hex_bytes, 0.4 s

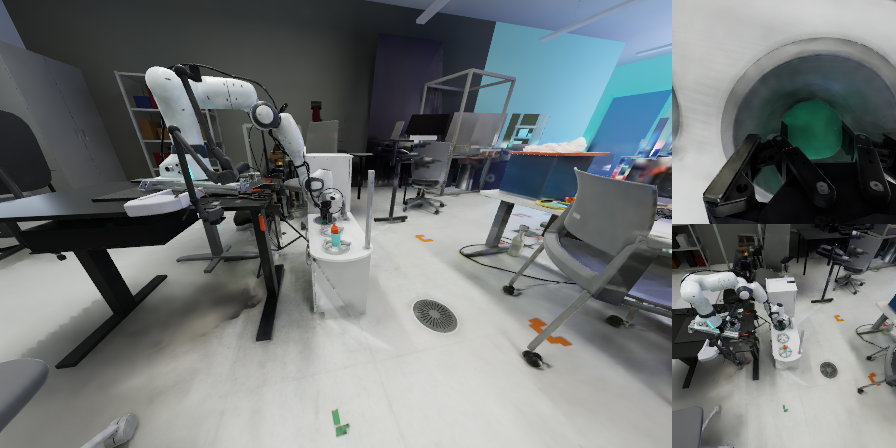R -62 483 1124, 0 100 0, -43 0 90, 56. Camera 453, 0 39 92, 100 0 0

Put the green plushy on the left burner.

809802772800800800D1D
